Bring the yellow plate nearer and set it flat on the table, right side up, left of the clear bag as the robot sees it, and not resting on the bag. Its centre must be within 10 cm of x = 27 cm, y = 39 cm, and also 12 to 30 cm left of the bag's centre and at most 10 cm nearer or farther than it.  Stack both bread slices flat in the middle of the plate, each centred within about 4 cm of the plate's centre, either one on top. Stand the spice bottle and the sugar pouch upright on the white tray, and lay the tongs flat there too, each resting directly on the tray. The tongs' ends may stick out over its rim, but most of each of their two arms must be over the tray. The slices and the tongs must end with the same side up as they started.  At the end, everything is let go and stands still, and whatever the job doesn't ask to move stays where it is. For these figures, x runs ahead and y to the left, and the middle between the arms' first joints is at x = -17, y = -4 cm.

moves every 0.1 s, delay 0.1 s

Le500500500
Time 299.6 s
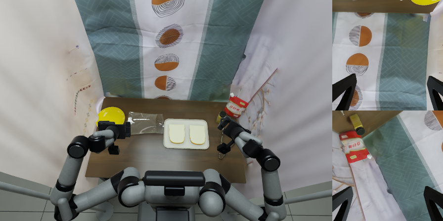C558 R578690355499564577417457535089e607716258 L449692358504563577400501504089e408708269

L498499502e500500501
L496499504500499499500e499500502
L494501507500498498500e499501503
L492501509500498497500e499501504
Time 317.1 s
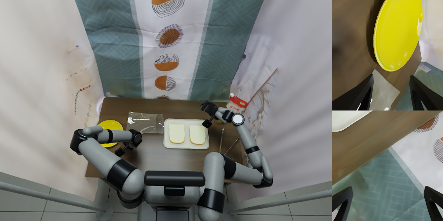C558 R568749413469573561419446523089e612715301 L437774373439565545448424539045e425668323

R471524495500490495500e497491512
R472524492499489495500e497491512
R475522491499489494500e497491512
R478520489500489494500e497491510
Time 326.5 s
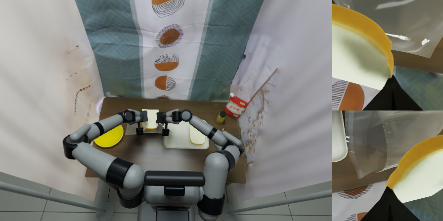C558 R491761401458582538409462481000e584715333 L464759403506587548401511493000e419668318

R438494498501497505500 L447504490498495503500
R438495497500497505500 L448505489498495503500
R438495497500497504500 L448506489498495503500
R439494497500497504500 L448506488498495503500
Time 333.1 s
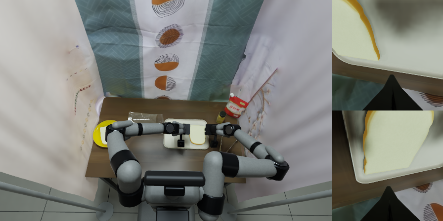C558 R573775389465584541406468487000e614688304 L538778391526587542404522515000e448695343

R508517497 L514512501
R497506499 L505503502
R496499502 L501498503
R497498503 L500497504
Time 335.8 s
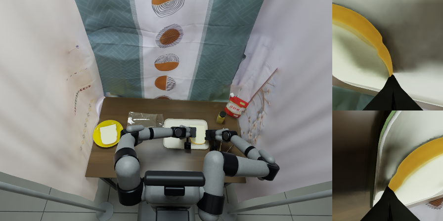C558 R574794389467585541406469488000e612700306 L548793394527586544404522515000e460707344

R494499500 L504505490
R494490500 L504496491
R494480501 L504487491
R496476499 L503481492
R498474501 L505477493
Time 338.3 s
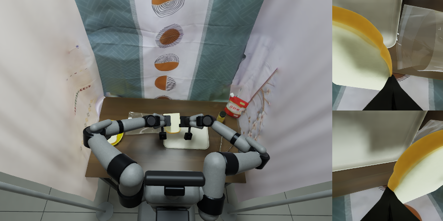C558 R527766398461583540408464484000e604701319 L499765400511587548401513499000e429679332

R451497500500498504500 L459503491499498502500
R455499500500498504500 L464505490499498501500
R454501499500499503500 L463506489499498502500
R445503498500498504500 L454509487498498502500
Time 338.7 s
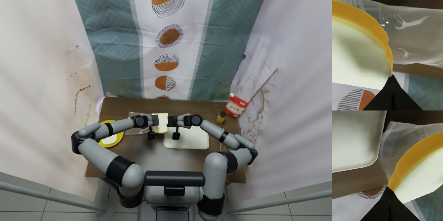C558 R510766398458582539409462482000e598707325 L483764399506587548401511494000e423674325

R438505496500498504500 L447511486498497502500
R433506494500498504500 L442513485499496503500
R432509491499497505500 L441514486499496503500
R433510491499497505500 L442514486499496503500
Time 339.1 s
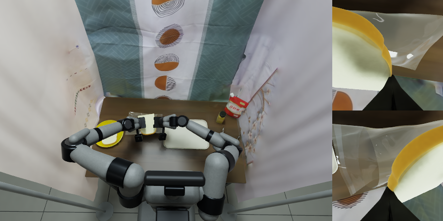C558 R489768398455581539411460480000e585715332 L461767396500588548401507488000e417670316

R434510491499497505500 L443515487499496503500
R434511489499497504500 L443517485498495503500
R434511489499497504500 L443518484498495502500
R433510489499497505500 L442518483498496502500
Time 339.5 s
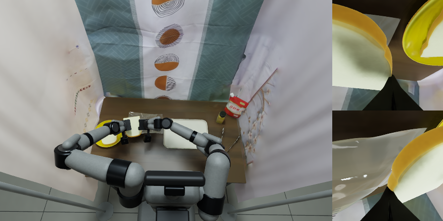C558 R462774396451579537413457477000e564723337 L434771393492587548402502479000e414668309

R433509489499497505500 L442518483498496503500
R434509488499497505500 L443518482497495503500
R434508488499497505500 L443519482497495503500
R443508490499498505500 L452519484498497502500
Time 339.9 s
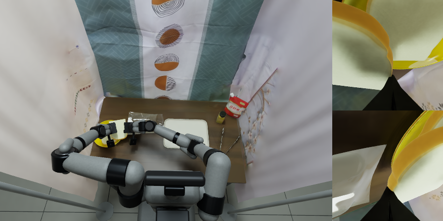C558 R438779393447578534415453474000e543725338 L410776389485587547404498472000e412670306

R453507491499498504500 L462518487498498502500
R471509494499499503500 L480516493
R484510496 L492514500
R495513500 L502514504
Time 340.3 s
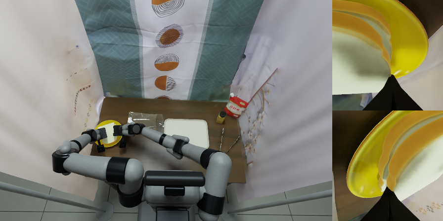C558 R423783390444576532417451471000e526721337 L396783383480588543405494468000e411672306

R498515499 L505514506
R498510499 L506508506
R498504498 L506502506
R508503501 L497500502
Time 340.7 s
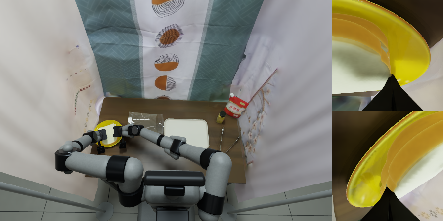C558 R422787391444576533418451471000e523720336 L395787383480588543405494468000e412675308

R517502504 L488500499
R517506505 L489500499
R514512503500500497500 L492500500
R511513501500501497500 L493499500
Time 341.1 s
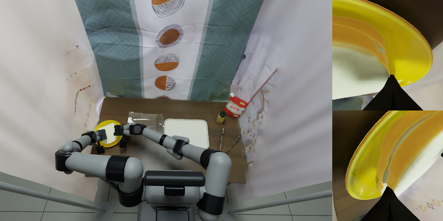C558 R423784391440573532420447472000e526722336 L396788383484588544405497470000e412676308

R510512502500501497500 L492499500
R510512502499501497500 L492499500
R509511502499501497500 L492499500
R507508502 L495499500
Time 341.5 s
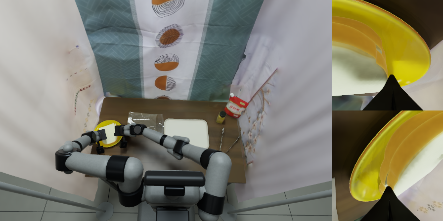C558 R423785391440574532420447472000e527722336 L395788383483588544405497470000e412676308

R505506502 L497499500
R504504501 L497499500
R502502501 L497499500
hold
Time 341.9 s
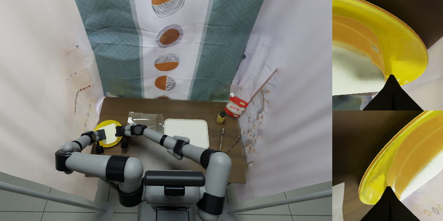C558 R425787391442575532419449472000e527722336 L394787383483588544405496470000e412676308

hold
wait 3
R501494500 L499494500
R503487501 L497488499
R505472502 L500472497500499500514
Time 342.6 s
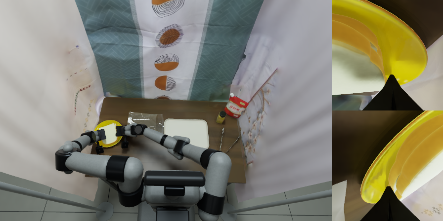C558 R426786391442575532418449473000e528722337 L394787383482588545405496470000e412675307

R508464501 L499458493500499500505
R530474505498503498527 L501466489500499500521
R552490508496506495527 L499483480498499500517
R568505512495508493540 L502495473496499500535
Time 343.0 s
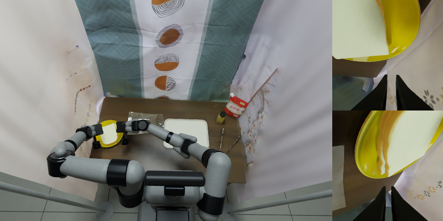C558 R429773391442575531419448473007e536723338 L394771385483586548404497471011e411667302

R569509510495507493527 L504494473497499500525
R564504506495507495535 L503490475498499500535
R562500503496507495524 L502490475498499500524
R563501500495507495529 L502491474498499501535
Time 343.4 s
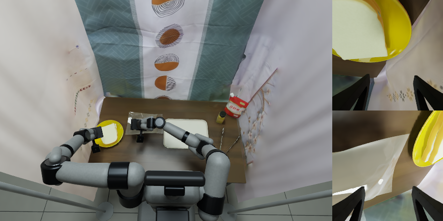C558 R455775395452582531412454486059e557726337 L395767378483587547404497471054e411663295

R565503499495507494519 L503492473498499501525
R565502497495507494512 L502497481498499500513
R563502493495507495500 L499503488
R565504492495508494500 L500506491
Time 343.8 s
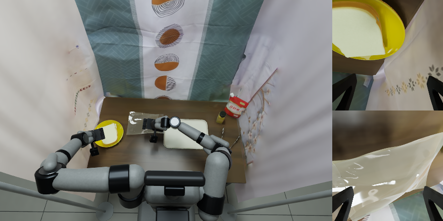C558 R482774393461587529408460497088e577723332 L396762372483587547405497470089e411659287

R565503491495508494500 L501506491
R562501489495508495500 L501506491
R562502488495508495500 L501506491
R563502487494508495500 L501505493
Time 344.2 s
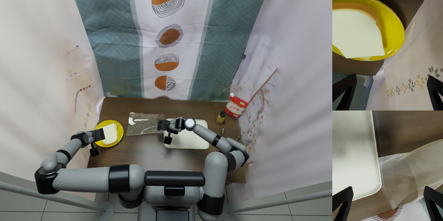C558 R504774390469591527406466507089e592717325 L396763371483587546405497470089e411659287

R563502486494508495500 L501502496
R562501486495508495500 L501501498
R560501485495507496500
R559500485495507496500
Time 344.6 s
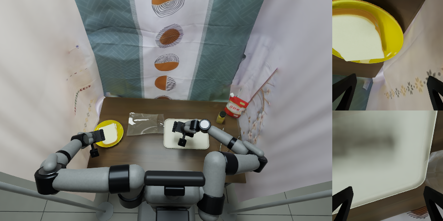C558 R532774384480595523405476521089e606704315 L396763370482587545405497470089e411659287

R560500485495507496500
R558500484495507496500
R559499484495507496500
R558499484495507496500
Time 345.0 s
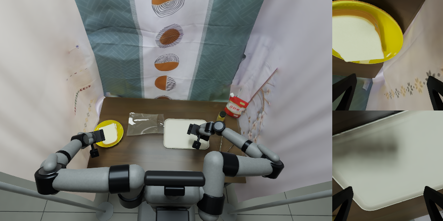C558 R557775378489598518407483532089e613691306 L396764370482588545405496469089e411659287

R559498486495507496500
R560498487495507495500
R560498487496507495500
R558499487496507496500
